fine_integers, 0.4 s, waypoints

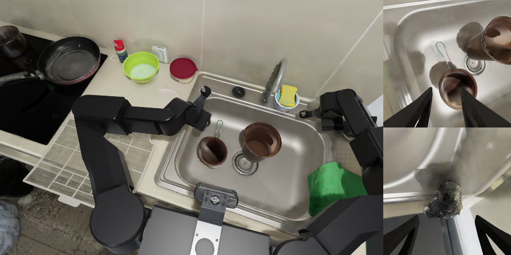R 670 -410 71, 24 -51 -82, 97 12 21, 76. L 512 81 125, 35 -38 -85, -41 -89 22, 39. Base. Camera 99 28 860, 45 11 -88, 24 -97 0
66964,-41019,7112,17626,18667,-2962,7572,51176,8077,12528,27046,-5122,6216,3867,0,0,0

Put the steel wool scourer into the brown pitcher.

67692,-42084,4458,17486,18441,-3884,7636,51177,8068,12521,27051,-5113,6225,3950,-13,14,1
